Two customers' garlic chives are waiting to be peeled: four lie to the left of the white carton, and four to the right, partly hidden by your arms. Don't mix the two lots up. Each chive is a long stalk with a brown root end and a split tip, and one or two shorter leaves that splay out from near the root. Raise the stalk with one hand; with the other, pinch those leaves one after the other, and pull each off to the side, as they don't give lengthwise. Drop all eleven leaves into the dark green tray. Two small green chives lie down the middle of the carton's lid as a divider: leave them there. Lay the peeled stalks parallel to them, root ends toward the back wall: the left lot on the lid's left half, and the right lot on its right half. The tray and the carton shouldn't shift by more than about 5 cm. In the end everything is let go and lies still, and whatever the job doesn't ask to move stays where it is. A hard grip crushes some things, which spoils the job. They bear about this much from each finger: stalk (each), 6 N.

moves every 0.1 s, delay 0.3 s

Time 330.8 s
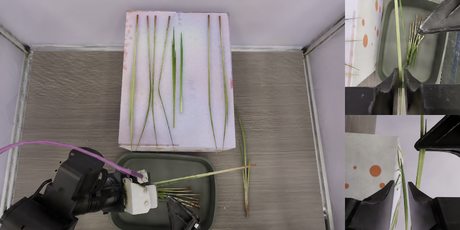C578 R500650221416507554491400500021 L484641231571571501513488402005

R504501485523484506500 L503499486479497497500
R502496485521486506500 L503499487482498497500
R502495486518488506500 L502499488484498498500
R501488488514491506500 L501499490487499498500
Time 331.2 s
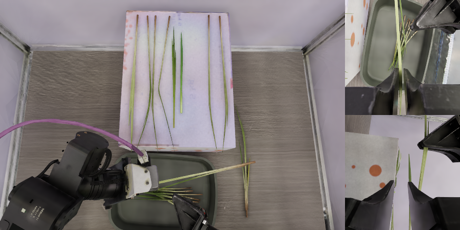C578 R503656221411500545493401485021 L485642230572569491515472405005

R500486490510493506500 L501499491490499498500
R500490492507496504500 L500500491492499499500
R500495494504497502500 L500500491493499499500
R500500496 L500500491493499499500
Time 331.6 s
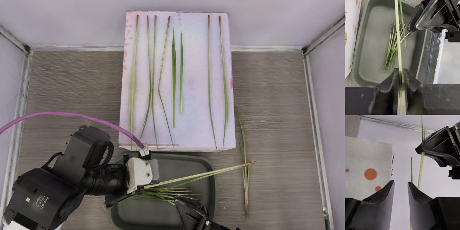C578 R504654219408492538498403474021 L486641229573567488516466407005

R500503497 L500500492494499499500
R500504498 L499501494495500499500
R500504499 L499502497
R500502500 L499502498
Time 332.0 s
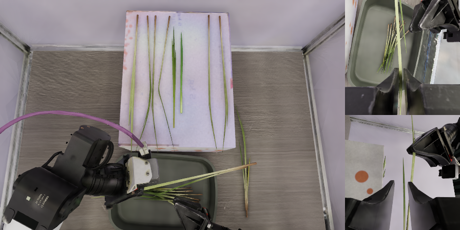C578 R503652218407488536501404471021 L486641228574566486516462409005

L500503499
L500503500
L500503500
L500502501
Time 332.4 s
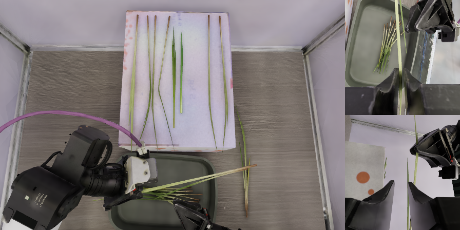C578 R503653217407489535500404471021 L486640227574565484516459410005

hold
hold
hold
R496491509500501498531
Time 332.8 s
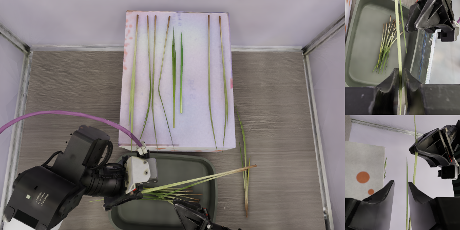C578 R503653218407489535500404471021 L486641227574565483516459410005

R492482519500501497531
R489480523500501497522
R488479520
R488491513
R489500510498498497500
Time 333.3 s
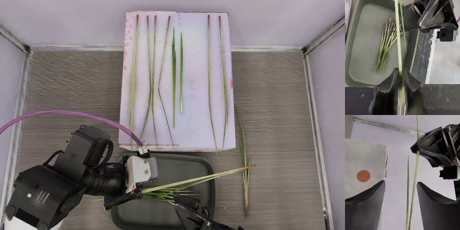C578 R503650222408490538499404470052 L486641227574565483516459410005

R491497510
R491492510
R491490510
R492490509
